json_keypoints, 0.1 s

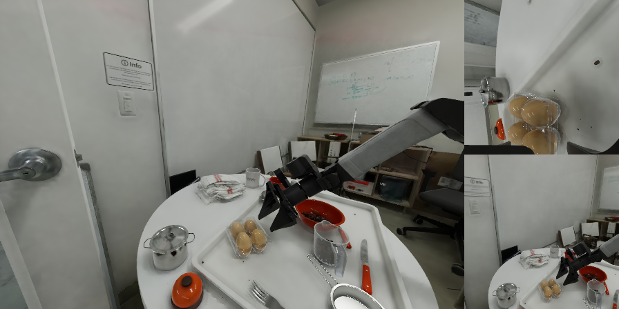R 588 143 78, 65 45 -61, -32 -56 -76, 70. Camera 411 535 400, 62 -74 -25, -76 -64 2
{"arm": {"points": [509.7, 89.4, 150.7, 602.8, 168.4, 111.9, 573.7, 118.1, 43.5]}}

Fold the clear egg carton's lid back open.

{"arm": {"points": [511.2, 93.9, 151.0, 604.1, 173.2, 112.2, 575.1, 122.9, 43.8]}}
